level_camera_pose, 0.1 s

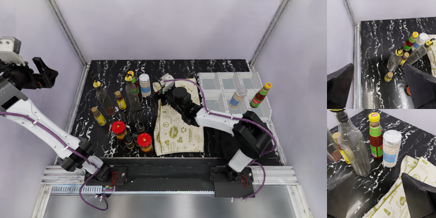R -42 739 540, -66 15 73, 74 1 67, 82. L -425 476 440, 9 30 95, 100 -1 -9, 86. Camera 951, -1 86 51, 100 1 0
R489685385434515573574501567082 L394619360509530595600499491086

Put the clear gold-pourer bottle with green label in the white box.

R480682385428510569569501572082
